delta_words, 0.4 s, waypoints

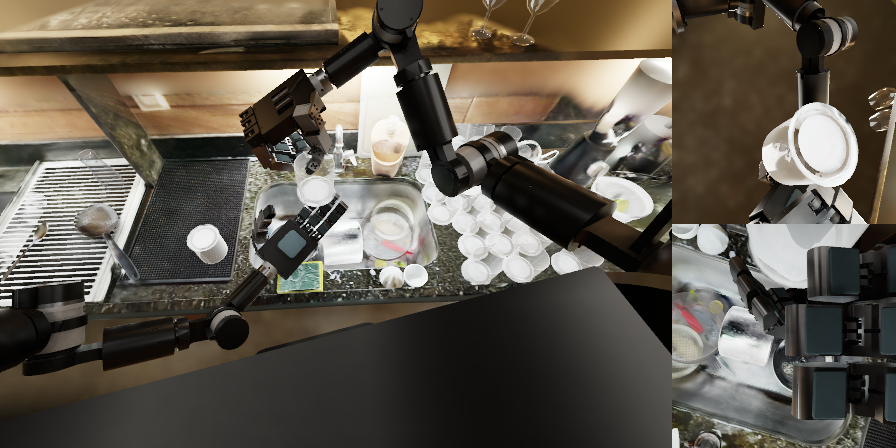R -65 458 432, 44 90 -2, 85 -42 -32, 0, tips -114 -76 121, -85 -80 107, -55 -88 105, -34 -107 99. L -99 539 389, 19 -97 -15, 95 15 26, 114, tips -110 44 143, -161 175 130, -135 196 128, -107 213 121. Base. Head -14 57. Camera 767, 0 84 54, 100 0 0

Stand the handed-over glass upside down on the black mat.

R tipaway 0t500500500i500500500m500500500r500500500 L right 11 down 4 near 1 tipnear 6 cw 3 tipright 8t500500500i500500500m500500500r500500500 B500500500 E500500
